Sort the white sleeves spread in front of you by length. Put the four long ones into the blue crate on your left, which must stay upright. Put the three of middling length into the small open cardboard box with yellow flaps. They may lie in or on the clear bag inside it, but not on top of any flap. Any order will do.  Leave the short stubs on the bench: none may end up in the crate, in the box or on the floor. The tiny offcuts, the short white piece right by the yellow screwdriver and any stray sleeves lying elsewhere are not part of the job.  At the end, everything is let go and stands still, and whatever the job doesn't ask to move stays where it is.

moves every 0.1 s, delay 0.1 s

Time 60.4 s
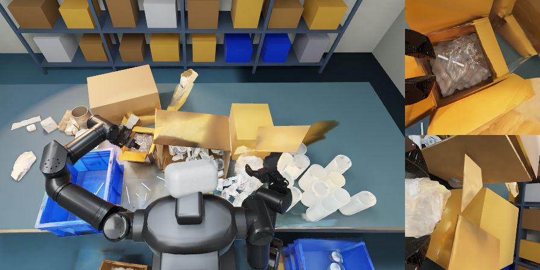C556 R576776398478556580595495529092e567770279 L409782423507593537589511455025e373692335

L501484477504486492500
L502485475503485492500
L503488472503483491500
L504491470502482491500
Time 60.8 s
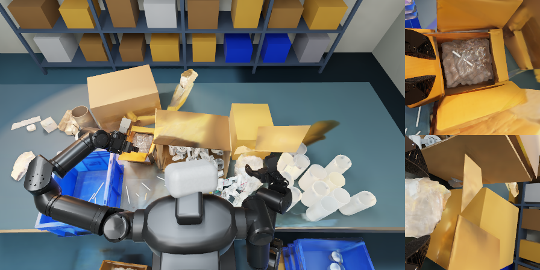C556 R576776398478556580595495529092e567770279 L410776413508590544597503476025e366695321

L505496464499481491500
L507499461497480491500
L508508458493479493500
L509515456490479494500
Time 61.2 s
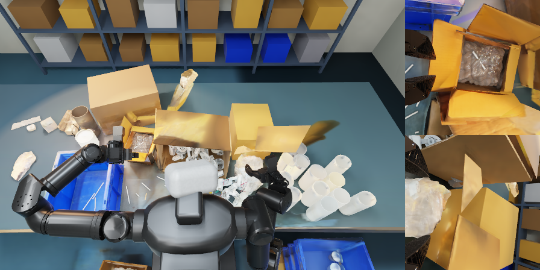C556 R576776398478556580595495529092e567770279 L412774400505589544599491506025e362700307

L509526463488481496500
L508534470487483497500
L509539477487485497500
L509540482487485497500
